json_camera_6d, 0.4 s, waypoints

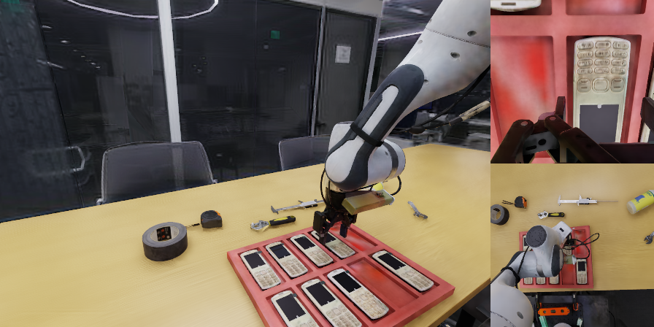R 261 224 708, 0 95 31, -91 13 -39, 73. Camera 473, 0 -95 -31
{"arm": {"position": [0.261, 0.224, 0.708], "rotation": [0.411, 0.286, -0.866, -0.912, 0.127, -0.390], "gripper": 0.073}}

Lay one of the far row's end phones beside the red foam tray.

{"arm": {"position": [0.260, 0.230, 0.715], "rotation": [0.432, 0.278, -0.858, -0.902, 0.128, -0.413], "gripper": 0.074}}
